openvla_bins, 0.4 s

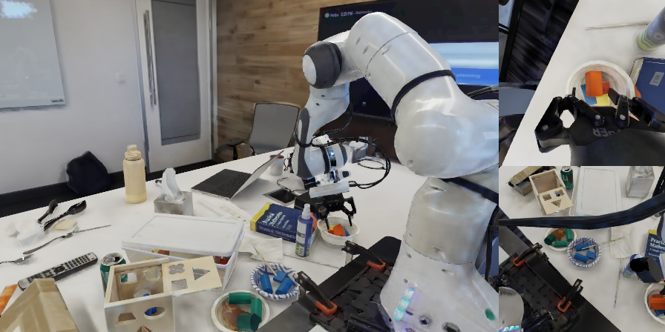R 334 224 1118, 26 96 5, -90 22 38, 78. Camera 632, 3 -94 -33

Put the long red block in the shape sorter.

127 128 127 128 129 128 214
